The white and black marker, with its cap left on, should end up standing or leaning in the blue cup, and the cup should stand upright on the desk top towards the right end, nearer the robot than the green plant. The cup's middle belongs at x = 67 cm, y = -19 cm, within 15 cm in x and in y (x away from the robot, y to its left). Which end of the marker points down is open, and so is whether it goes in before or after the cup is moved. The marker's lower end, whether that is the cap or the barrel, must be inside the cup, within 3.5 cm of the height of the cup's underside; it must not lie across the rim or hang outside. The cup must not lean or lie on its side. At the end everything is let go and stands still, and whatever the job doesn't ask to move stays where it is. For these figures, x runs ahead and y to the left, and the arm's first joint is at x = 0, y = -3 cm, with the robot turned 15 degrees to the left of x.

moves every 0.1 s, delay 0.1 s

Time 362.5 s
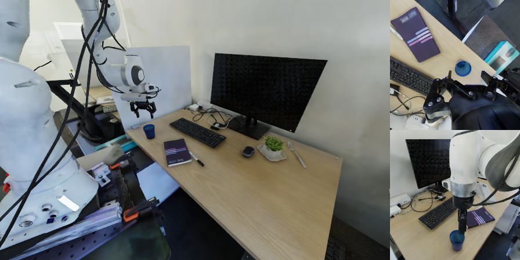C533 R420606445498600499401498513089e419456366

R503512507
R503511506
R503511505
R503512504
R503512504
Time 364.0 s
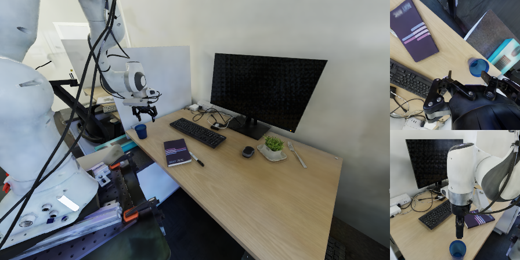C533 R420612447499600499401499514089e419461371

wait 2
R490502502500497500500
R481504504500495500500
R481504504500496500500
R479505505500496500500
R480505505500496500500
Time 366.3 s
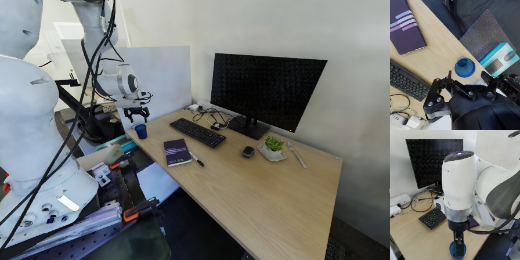C533 R406616451500600499400500502089e414465376

R498529505
R498533506
R499528506
R500524506
R500519505
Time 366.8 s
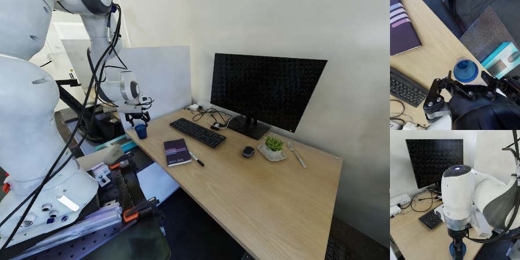C533 R405626452499600499400499502089e414470380

R501515504
R501510503
R501508502
R500506502
R500505502
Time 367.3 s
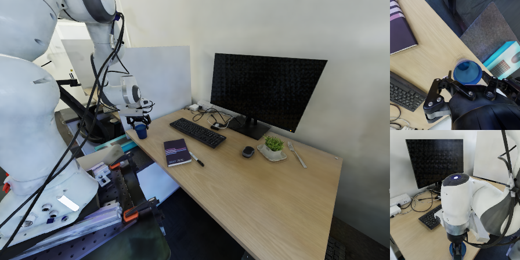C533 R406630452499600499400499502089e414474383

R500503501
R500502501500500500460
R501501501500500500460
R501497498500500500460
R501494495500500500460
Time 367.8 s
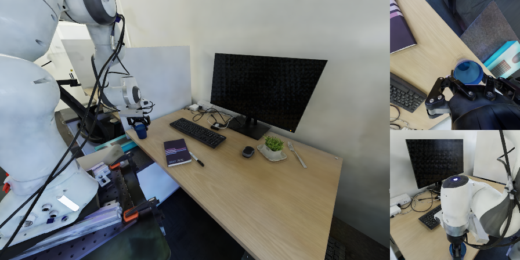C533 R406631453499600499400499502075e414475383

R501494495500500500461
R501494495500500500461
R501494495500500500461
R501494495
R501494495
R501494495
R500495495
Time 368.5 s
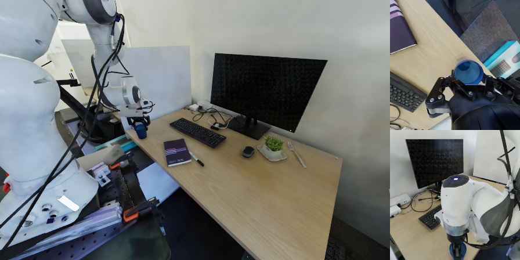C533 R406630452500600499400500502075e414474383

R500496497
R500498498
hold
hold
hold
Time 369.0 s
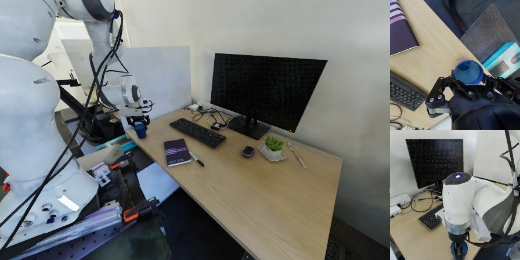C533 R406629451500600499400500502075e414473382

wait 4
R499501501
R499501501
R499501501
R499502501
R499502501
R499501501
R499501501
R499501501
R499501501
R500486500
R501470500
R514453491500504500490
R527439480499507499490
R538448467498509499490
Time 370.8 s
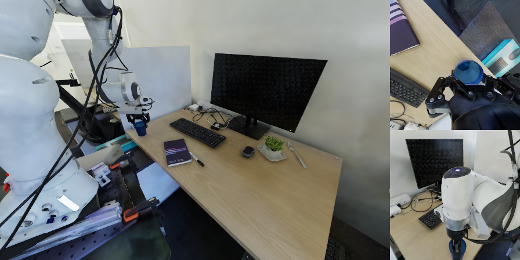C533 R408622453499600501400499507075e416469378

R543461459498510499490
R542475456497510499490
R530486463497507500490
R529490466498507500490
R531492468499508500490
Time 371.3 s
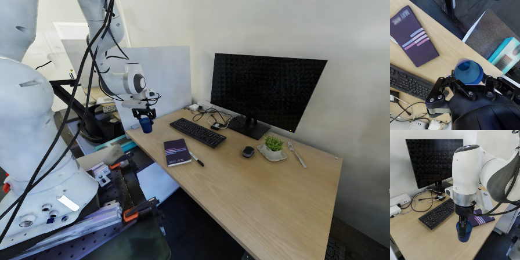C533 R422613442499600500402499521075e420459369

R537492468500509499490
R531492473500507499490
R532492472500508499490
R533491472500509499490
R537491470500510499490
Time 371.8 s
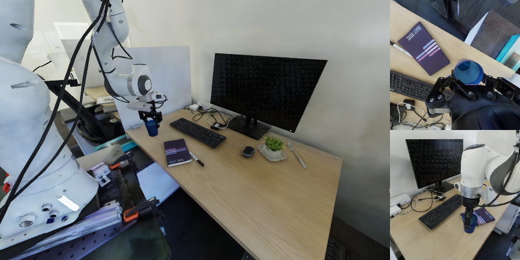C533 R435614433499600499406499534075e424457365

R530491474500508499490
R531491473501508500490
R532492472501508500490
R537492470501509500490
R531492474500507499490
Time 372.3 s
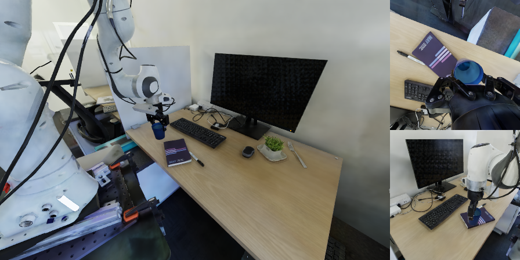C533 R448614424499600500412499547075e427455362

R531492474500507499490
R531492474500508499490
R535492471500509500490
R529492475500507500490
R531491474501507500490
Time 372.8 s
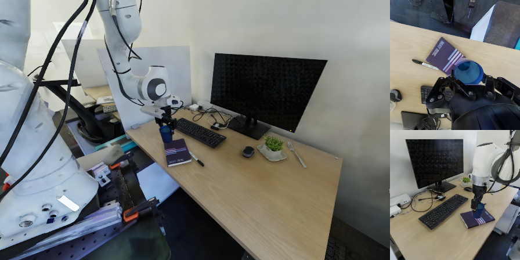C533 R460614416499600499419500558075e432455358

R532492474501508499490
R536492471500509499490
R529492476500507499490
R530492475500507500490
R531492475500508500490
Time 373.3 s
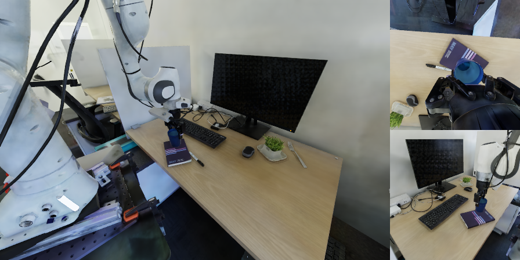C533 R473613407499600500427500568075e436454354

R536492472500509500490
R530492477500507500490
R531493477500507500490
R533493478500508500490
R538493476500509500490
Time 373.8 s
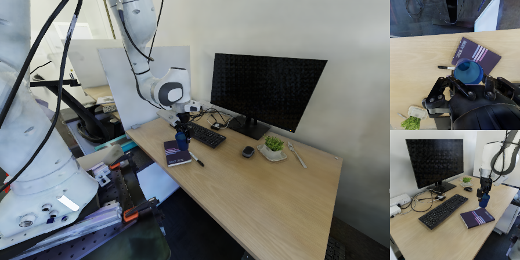C533 R484613398499600500437499577075e440454351

R532494480500507500490
R533495479499507500490
R534496478499508501490
R537497476499509501490
R531499480499507502490
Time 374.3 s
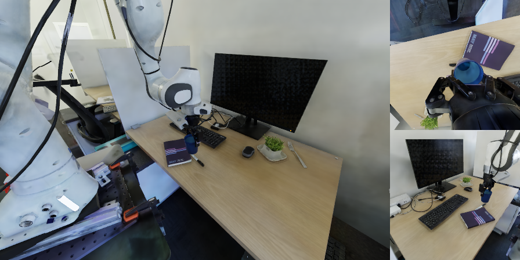C533 R497611389501600501448499585075e444455347

R533500479499507502490
R534501478499508502490
R539501476499509502490
R532501480498507502490
R533501480498507502490
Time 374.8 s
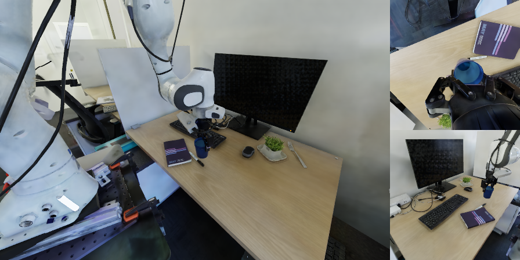C533 R510611380501600501460499592075e448456344

R534501479499508502490
R538501477499510502490
R532502481499508502490
R534502480499508503490
R535502479499508503490
